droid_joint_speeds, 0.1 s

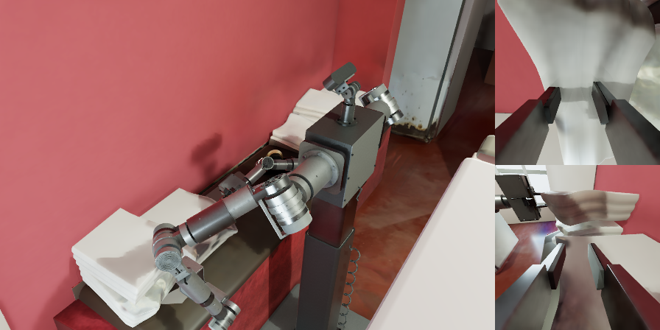R joints 136 -96 -142 -66 74 40 -45, 417 215 229, 20 92 -33, 98 -21 1, 25. L joints -142 -44 68 93 -123 114 -71, 371 554 223, 100 -3 2, 2 0 -100, 30. Camera -504 1268 1400, 49 -67 -56, -81 -59 0

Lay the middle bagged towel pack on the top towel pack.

[0.03, 0.55, 0.15, -0.75, -0.22, 0.58, 0.44, 0.18, 0.33, -0.16, -0.17, -0.41, -0.13, -0.04, -0.17, 1.00]
